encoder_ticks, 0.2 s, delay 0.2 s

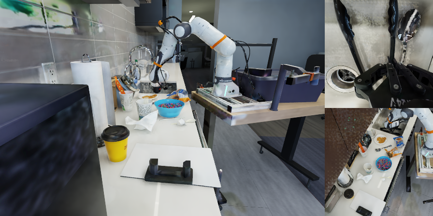R joints -29 54 -11 -111 30 161 -47, 405 -381 -132, -3 2 -100, 31 95 1, 7. Camera 750 1113 380, -24 -91 -34, -97 25 1
1718,2660,1927,781,2387,3885,1511,7

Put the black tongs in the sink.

1697,2677,1953,782,2398,3922,1488,0
